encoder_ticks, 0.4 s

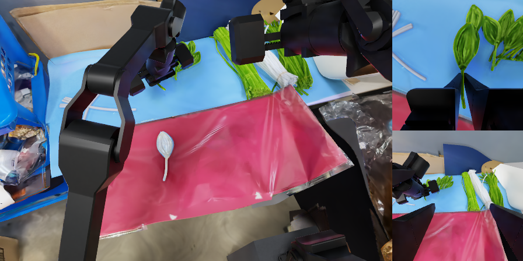R joints 0 69 74 -45 -1 0, 348 -198 305, 76 1 -65, 1 -100 0, 86. L joints -26 145 131 -62 -16 -47, 513 6 62, 34 15 -93, 40 -92 0, 3. Camera 37 5 581, 49 -12 -86, -22 -98 1
2045,2834,2890,1535,2038,2043,86,1755,3693,3541,1342,1861,1509,3

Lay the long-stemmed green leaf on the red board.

2045,2834,2890,1535,2038,2043,86,1756,3654,3467,1373,1863,1515,0
